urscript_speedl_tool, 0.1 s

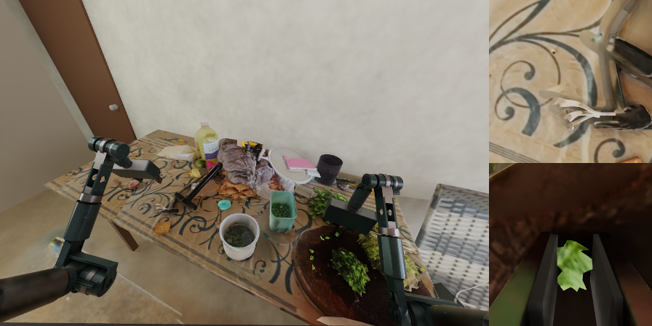R 393 621 389, 0 100 0, 89 0 -45, 14. L -407 494 554, 3 88 47, 100 0 -7, 80. Base. Camera 673, 1 58 81, 100 -2 0

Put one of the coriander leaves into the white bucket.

speedl(in_tool([0.005, -0.003, -0.059, 0.00, 0.00, 0.00]), a=5) # right
rq_move(212) # right
speedl(in_tool([0.000, 0.000, 0.000, 0.00, 0.00, 0.00]), a=5) # left
rq_move(0) # left
set_base([0.000, 0.000, 0.00])
